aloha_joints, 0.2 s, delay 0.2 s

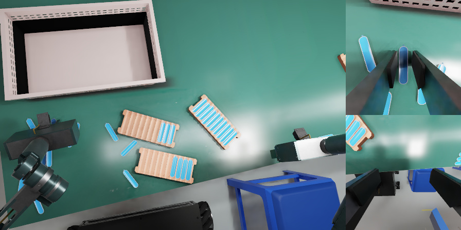R joints -71 72 100 -112 16 134 -4, 421 -426 116, -2 -2 -100, -1 -100 2, 80. L joints -115 -88 141 -84 1 84 -57, 596 213 16, 43 4 -90, 11 -99 0, 22. Camera 444 3 797, 17 -17 -97, -15 -98 15
[-2.012, -1.538, 2.458, -1.457, 0.009, 1.464, -0.987, 0.27, -1.238, 1.261, 1.738, -1.947, 0.283, 2.332, -0.067, 1.00]

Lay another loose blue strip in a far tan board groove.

[-2.010, -1.538, 2.456, -1.459, 0.014, 1.464, -0.985, 0.15, -1.238, 1.261, 1.738, -1.947, 0.283, 2.332, -0.067, 1.00]
